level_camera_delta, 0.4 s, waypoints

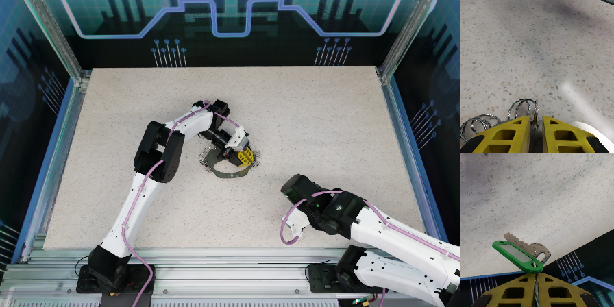R 213 825 364, 11 75 66, -77 -35 54, 3. L 53 936 517, 78 42 -47, -51 0 -86, 11. Camera 953, -1 86 50, 100 1 0

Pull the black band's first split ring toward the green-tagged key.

R500500500499500500497 L501497500512500521499
